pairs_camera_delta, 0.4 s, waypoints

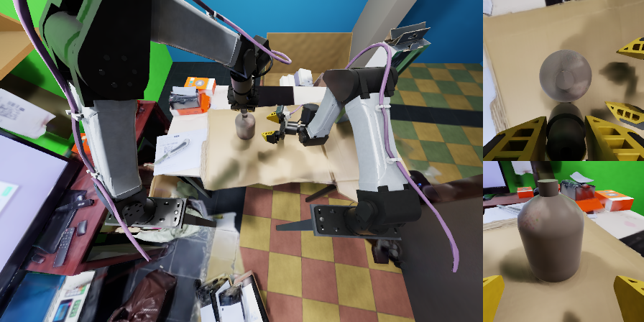R 114 -160 680, -93 -17 31, 31 -84 44, 93. L 9 -199 568, 5 14 99, 99 10 -7, 29. Camera 640, -2 -42 -91

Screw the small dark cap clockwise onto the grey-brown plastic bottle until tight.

R: position x=-13 y=+10 z=+11 rotation rx=+2.4 ry=-4.3 rz=-4.5 | L: grip=-29
